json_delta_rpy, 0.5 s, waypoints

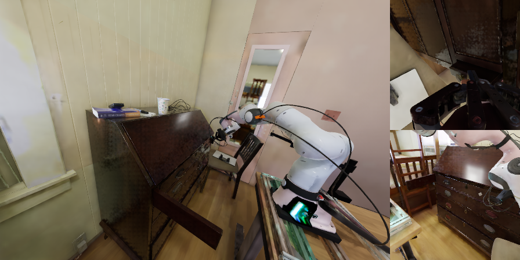R 526 -669 -46, 60 -22 -77, 71 -28 64, 0. Camera 348 584 438, 32 -89 -32, -91 -39 16

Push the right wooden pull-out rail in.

{"arm": {"position": {"x": 24.8, "y": -10.4, "z": -8.5}, "rotation": {"roll": -1.1, "pitch": -1.5, "yaw": -1.9}}}
